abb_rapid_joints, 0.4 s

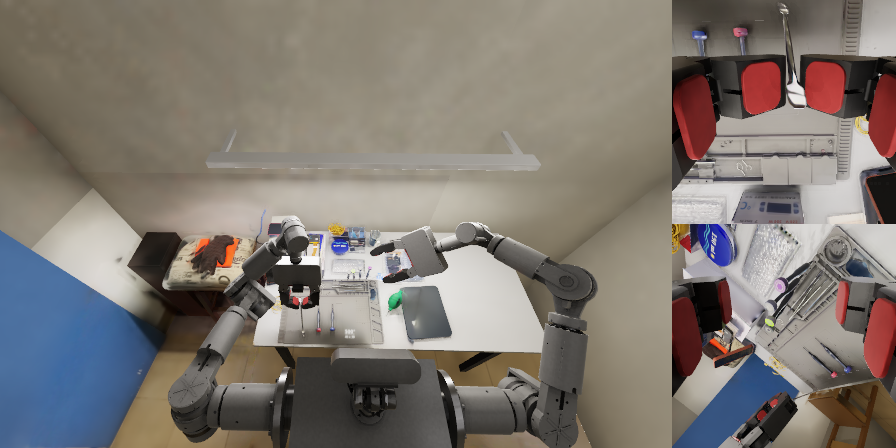R joints 33 78 -47 -66 -10 -47 -110, 547 -127 179, 18 60 -78, -76 -42 -49, 106. L joints -157 -97 138 -74 -63 127 112, 377 215 120, -21 0 -98, 5 100 -1, 2. Camera -59 67 1219, 63 1 -78, 1 -100 0
T_ROB_R: MoveAbsJ [32.5,78.3,-47.1,-66.4,-10.1,-46.6,-109.6], vmax, fine, tool0;
T_ROB_R: g_MoveTo 106.0;
T_ROB_L: MoveAbsJ [-156.8,-97.1,137.7,-74.5,-62.9,126.7,112.0], vmax, fine, tool0;
T_ROB_L: g_MoveTo 1.7;

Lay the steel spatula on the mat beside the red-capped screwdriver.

T_ROB_R: MoveAbsJ [32.5,78.4,-47.3,-66.9,-10.0,-46.1,-109.4], vmax, fine, tool0;
T_ROB_R: g_MoveTo 105.8;
T_ROB_L: MoveAbsJ [-155.5,-97.0,138.9,-72.0,-60.6,124.0,114.7], vmax, fine, tool0;
T_ROB_L: g_MoveTo 0.0;
